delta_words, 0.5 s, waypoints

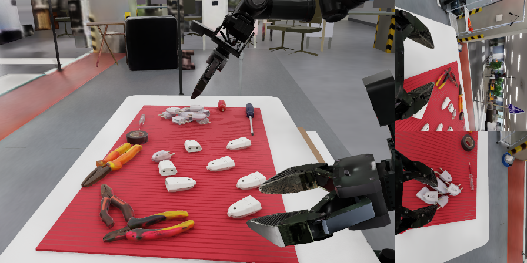R -11 319 1155, -53 85 6, 12 0 99, 49. L 66 269 414, -88 37 30, 32 0 95, 86. Camera 395, 0 36 93, 100 0 0

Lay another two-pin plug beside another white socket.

R left 1 down 39 away 1 tipaway 0 open 1 L right 0 tipaway 0 close 1
